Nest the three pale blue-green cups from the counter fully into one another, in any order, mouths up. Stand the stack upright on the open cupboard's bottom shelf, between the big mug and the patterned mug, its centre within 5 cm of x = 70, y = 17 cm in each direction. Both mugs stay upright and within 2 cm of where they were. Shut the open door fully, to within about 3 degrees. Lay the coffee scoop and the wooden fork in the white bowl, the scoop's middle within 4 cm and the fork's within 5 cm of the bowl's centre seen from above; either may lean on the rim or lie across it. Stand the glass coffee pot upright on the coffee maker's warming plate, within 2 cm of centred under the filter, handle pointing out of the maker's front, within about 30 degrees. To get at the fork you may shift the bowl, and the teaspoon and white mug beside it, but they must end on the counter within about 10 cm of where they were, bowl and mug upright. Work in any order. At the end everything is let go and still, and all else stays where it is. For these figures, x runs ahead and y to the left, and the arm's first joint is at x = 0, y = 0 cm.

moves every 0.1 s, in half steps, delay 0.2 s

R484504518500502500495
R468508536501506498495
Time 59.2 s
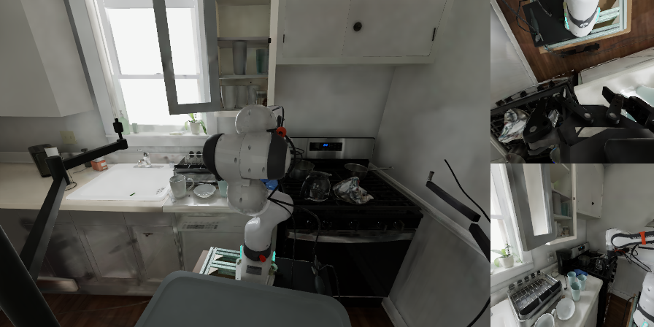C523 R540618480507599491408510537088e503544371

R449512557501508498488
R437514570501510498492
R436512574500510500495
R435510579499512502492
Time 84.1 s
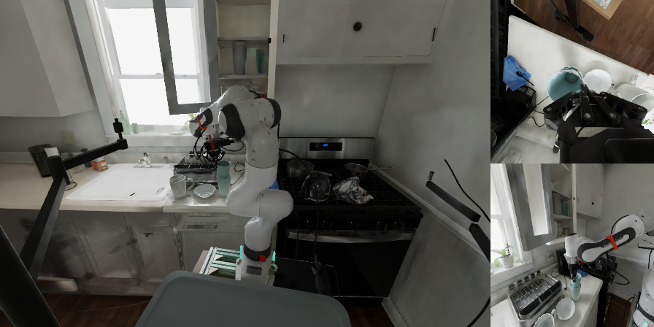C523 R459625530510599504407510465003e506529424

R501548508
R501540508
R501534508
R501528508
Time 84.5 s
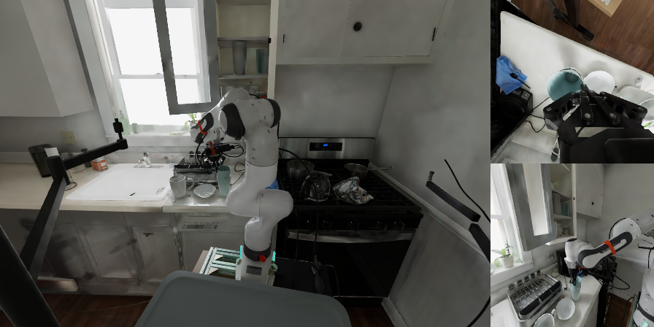C523 R459633530509599504407510465003e506530426

R501526508
R500524507
R500524507
R500524507
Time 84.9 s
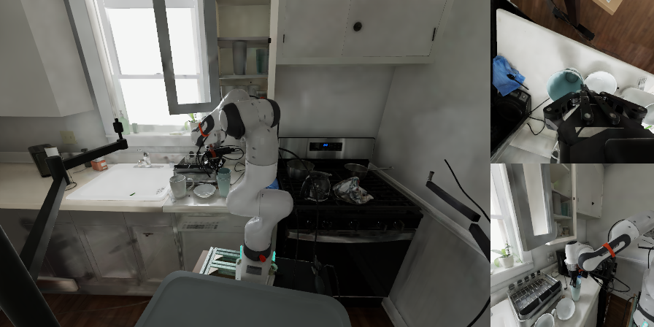C523 R459636530509599504407510466003e506530428

R500518507
R500512507
R500508507
R500506507
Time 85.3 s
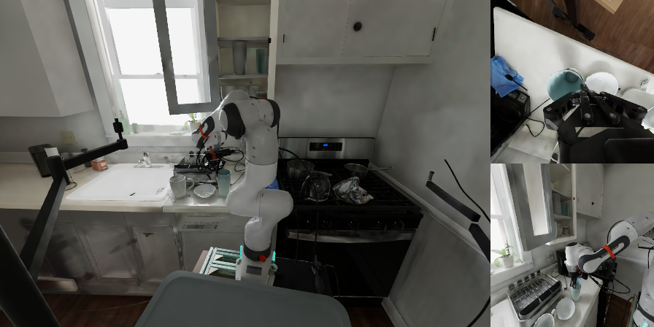C523 R459639530509599504407510466003e506530429

R500506507
R498506506
R499504504
R498502503
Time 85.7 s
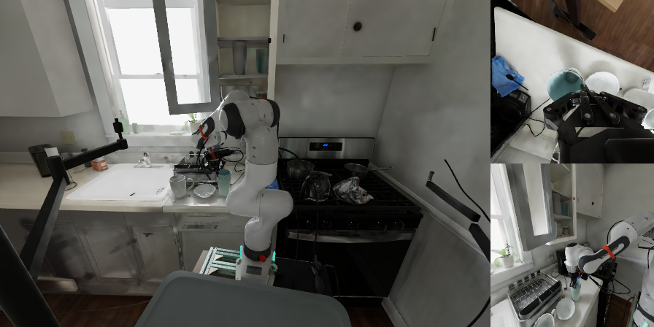C523 R459639531511599505407512466003e506530429

hold
hold
R497500500497500500531
R497500500497500500531
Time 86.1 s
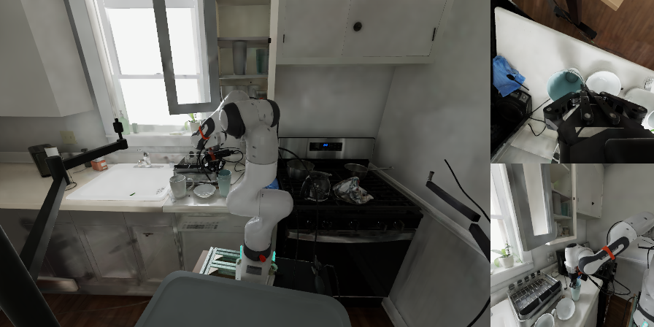C523 R459640531512599505407513467003e506530430

R499500502497500500529
R499498502497500500520
R500496500498500499511
R501496498
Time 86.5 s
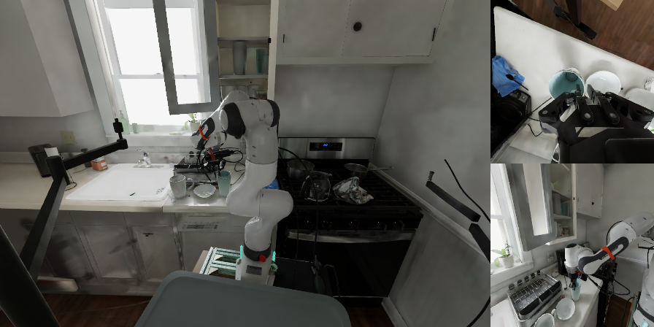C523 R459640531511599505407512467028e506530430

R502468497
R504440495
R518418496505492506509
R532406494512486514509
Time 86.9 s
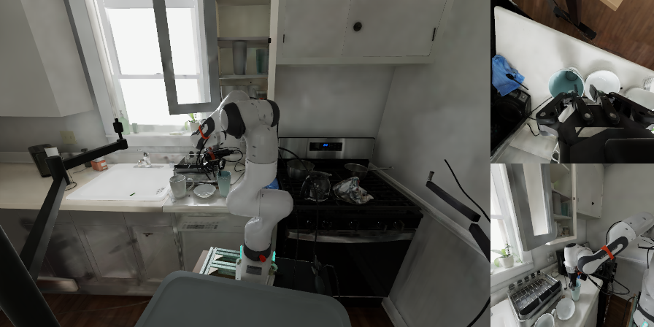C523 R458639532512599505407512467035e507530430

R554430486519476522519
R571458479525468527513
R579486475531464529523
R585504471534464531514
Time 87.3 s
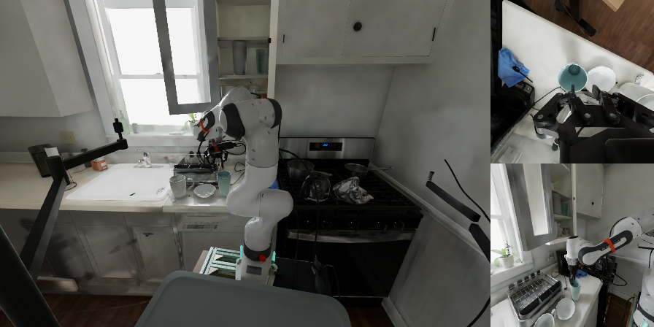C523 R461627534505599510408508461052e507529423

R585508471536464532526
R583506473536464532517
R581504473537464531514
R579502475537464531505
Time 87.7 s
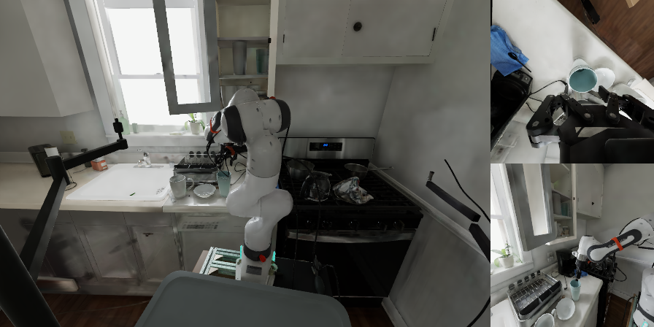C523 R472627534486596522416500445078e512529409

R568506476537466533500
R560510478536466535500
R543518480533466535500
R529524485533466535500
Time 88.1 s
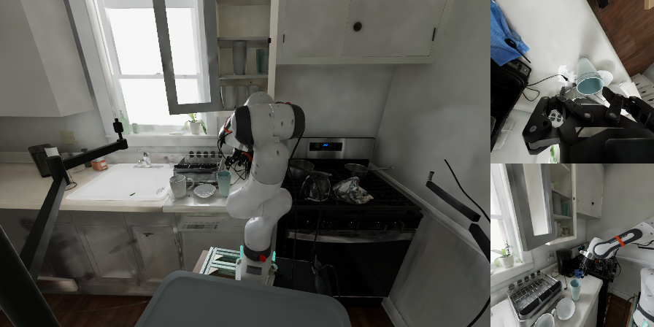C523 R484628532463587533430496429088e522530402

R514532488532468537500
R503538492529468537500
R498542493527468538500
R495546496524468538500
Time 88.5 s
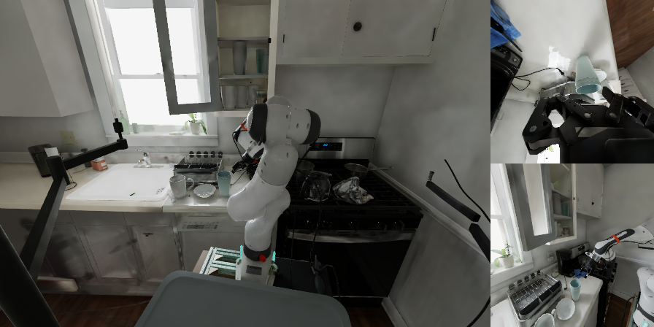C523 R487632531443575535443494418088e531531404

R496546502524468538500
R500542510523472535500
R504532518521480526500
R505530519518484519500
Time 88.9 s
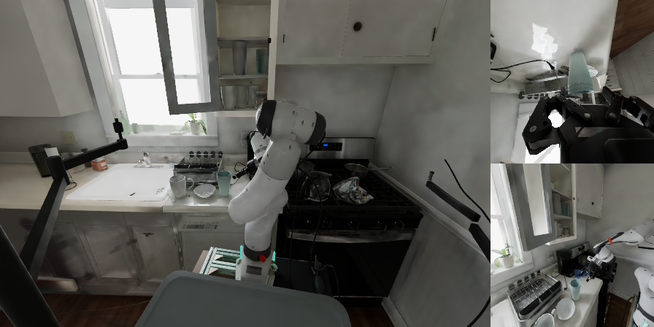C523 R485638528423557529460492409088e537531413

R503528520516486515500
R502526517515488514500
R505528516513490512500
R507524518511494508500
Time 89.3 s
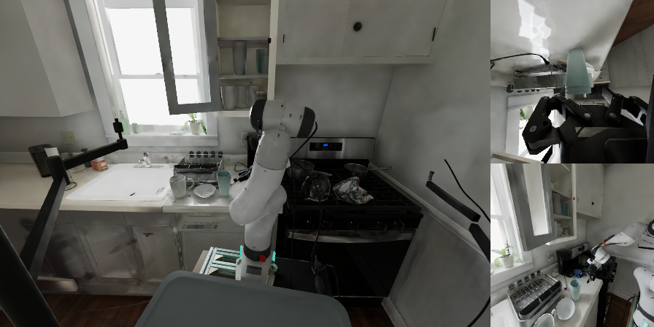C523 R485641528413544523471494404088e532531425

R508524516511494508500
R506524515512494511500
R506520515510496510500
R511520516509500504500
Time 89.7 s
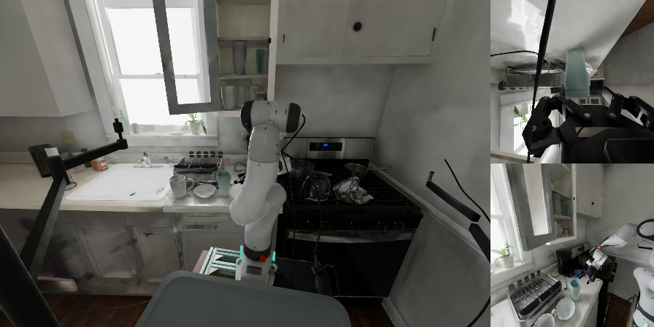C523 R484644528409536518479496402088e523531437

R513516515507502500500
R512506514507504500500
R512498514506506502500
R512494511506508502500
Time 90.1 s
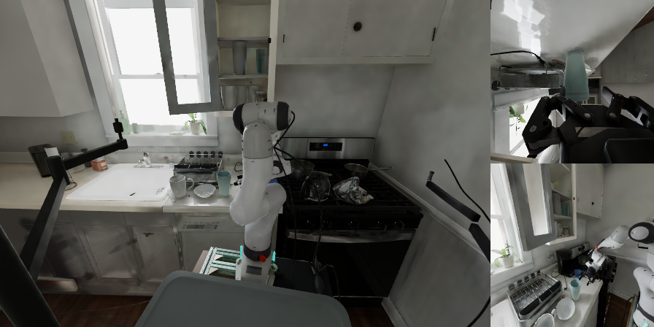C523 R484647528408535516482497402088e517533444

R511496508505506504500
R508498503503504502500
hold
R497502498
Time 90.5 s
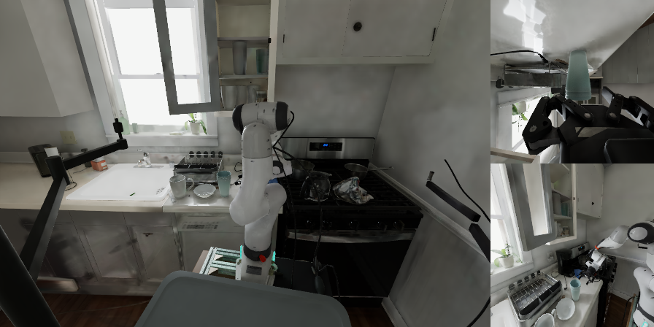C523 R485646530408534518480499402088e517533444

R494502495
R494502495
R495502496
R495500496
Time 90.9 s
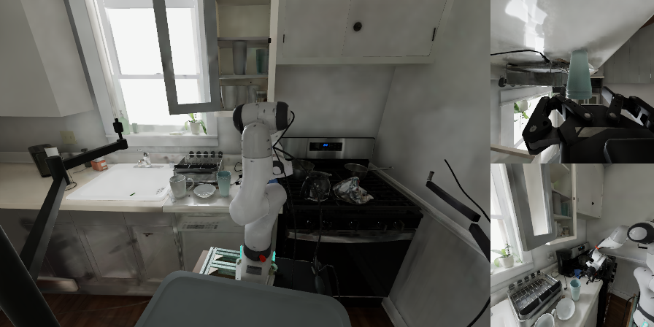C523 R486646530408534519479499402088e517533444

R497500500
hold
hold
hold
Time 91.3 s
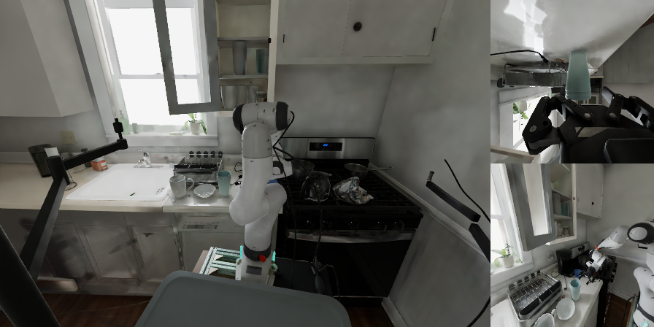C523 R485646530408534519480499402088e517533445

hold
R482516507
R462532514
R441550518
R429566517
R427564517
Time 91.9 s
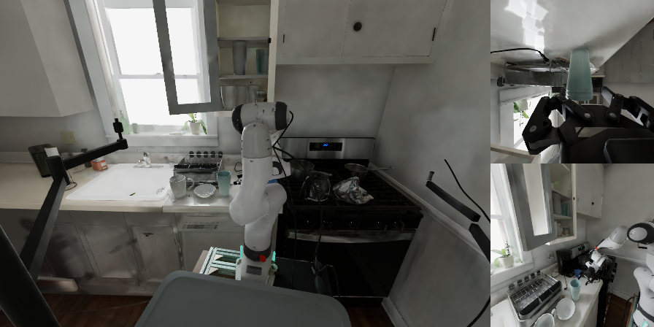C523 R481647532407532521478500402088e514534447

R431556518
R436542522
R440532522
R463524519
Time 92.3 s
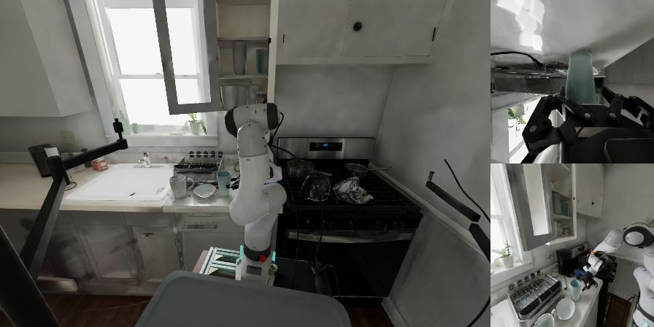C523 R470654533407531520479499402088e508537452

R482518514500500493500
R496516512500500493460
R503512510499500494460
R501510508499500494460
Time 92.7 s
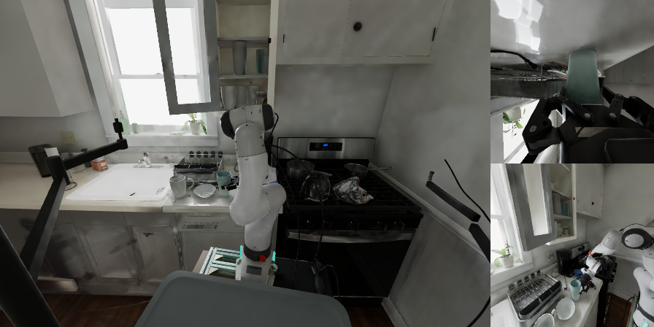C523 R464656534407531519479499402086e504538454

R502512507499500494460
R502512507499500494460
R502512507499500494460
R502512504
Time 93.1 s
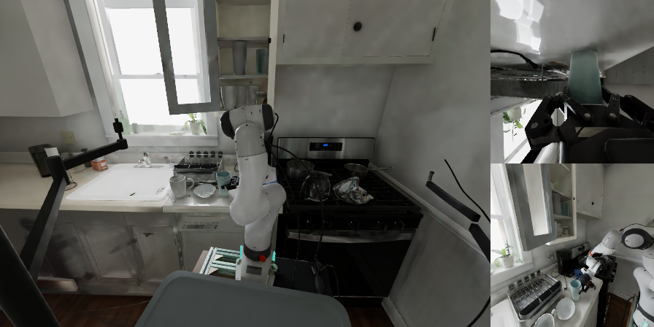C523 R464656535407532519479499402079e504538454

R503512502
R503512500
R504512498
R504512498
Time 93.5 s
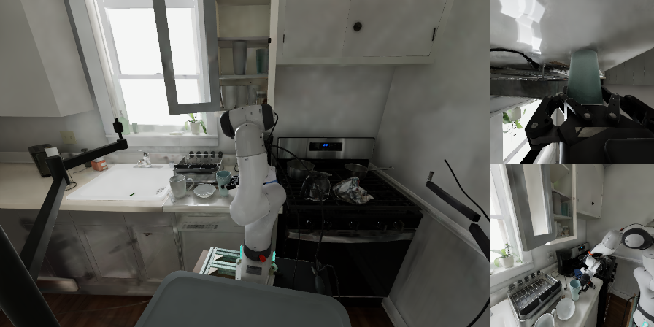C523 R464656536407532520479500402079e504538454

R504512498
R504484498
R504458498
R504412498
R505368494500502500490
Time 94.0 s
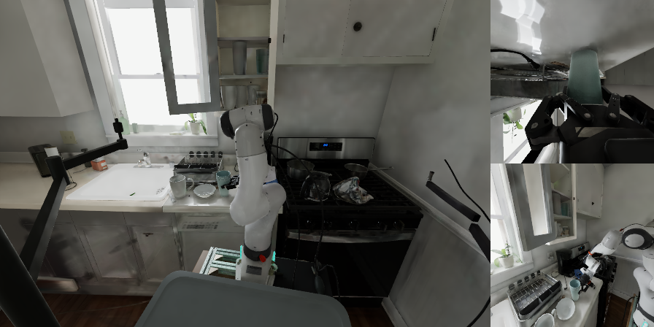C523 R464656536408533520479499402079e505538453

R509324494502510507490
R506340489503508512490
R509328482502514517490
R517330478502522517490
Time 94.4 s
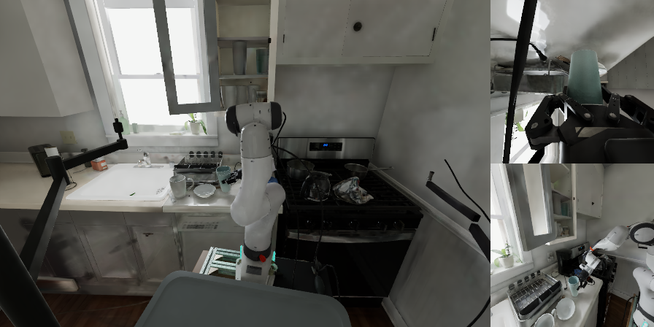C523 R465647540411541522476500403079e512534444

R522324481502530514490
R513354472503522515490
R519348472505524516490
R527346475505528514490
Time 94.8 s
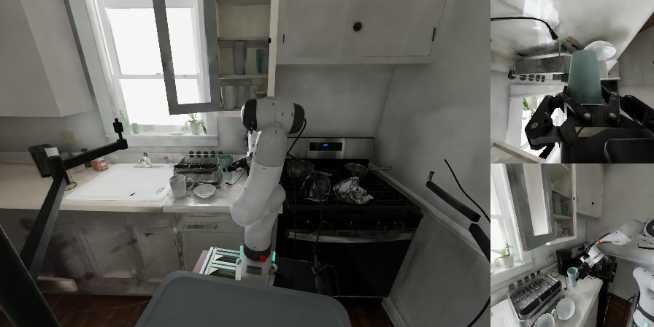C523 R469628544415540535462500407079e527530427

R533336483504534511490
R534324485504538511490
R535320487506538509490
R538324486506538509490
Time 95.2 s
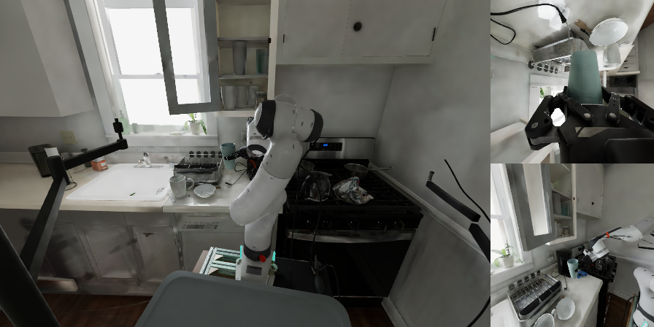C523 R474609547422538551445500416079e537532412

R541330489504538508490
R542334494504538505490
R542336501504540505490
R540338507502540504490
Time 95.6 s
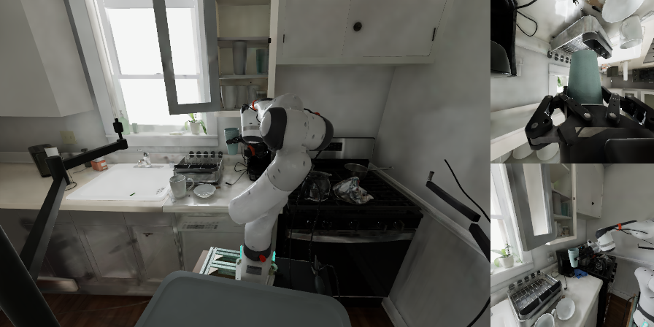C523 R480586549436536568427500431079e539534397

R540342510503540502490
R540346513502540501490
R542350514502542501490
R545354517499542502490
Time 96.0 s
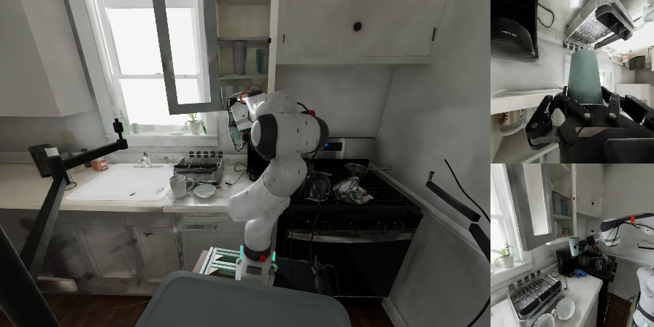C523 R486562552453534581413500450079e531535389

R544358518497542500490
R544364518496542499490
R536392515494534498490
R532416511491528498490
